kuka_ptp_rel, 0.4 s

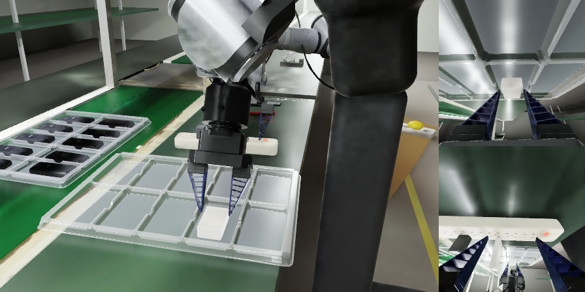R joints -11 -27 25 -113 -47 87 31, 238 -75 42, -3 37 -93, -100 -9 0, 103. L joints -45 49 -79 -116 41 102 93, 201 280 32, -2 44 -90, -100 -6 0, 53. Camera 26 876 419, 25 -89 -39, -96 -27 0

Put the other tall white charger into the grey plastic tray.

L: PTP_REL {A1 -3.33, A2 11.46, A3 3.14, A4 -11.87, A5 7.34, A6 -12.89, A7 -0.47}
L: GRIP(53.1)
